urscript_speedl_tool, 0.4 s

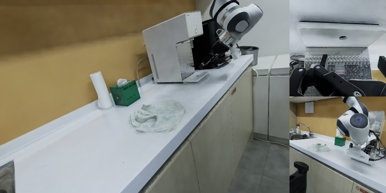R 304 196 870, -62 64 46, -63 -5 -77, 83. Camera 281, -8 32 94, 97 26 0

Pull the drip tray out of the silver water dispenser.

speedl(in_tool([-0.029, -0.102, 0.088, -0.08, -0.05, 0.24]), a=5)
rq_move(0)
